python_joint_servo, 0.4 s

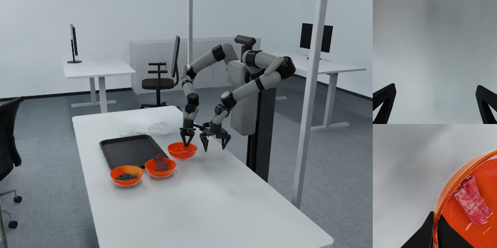R joints -58 20 -85 -104 -28 26 -53, 379 109 88, 18 26 -95, 56 77 31, 4. L joints -60 90 -78 -128 -4 27 -54, 309 308 140, 2 0 -100, -100 1 -2, 89. Camera 967 1695 823, -33 -88 -34, -94 35 0
right.servo_j([-1.018, 0.355, -1.480, -1.816, -0.489, 0.448, -0.931])
right.gripper.move(0.004)
left.servo_j([-1.040, 1.579, -1.358, -2.236, -0.064, 0.470, -0.950])
left.gripper.move(0.089)

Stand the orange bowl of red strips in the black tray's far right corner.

right.servo_j([-1.020, 0.387, -1.474, -1.835, -0.479, 0.453, -0.925])
right.gripper.move(0.000)
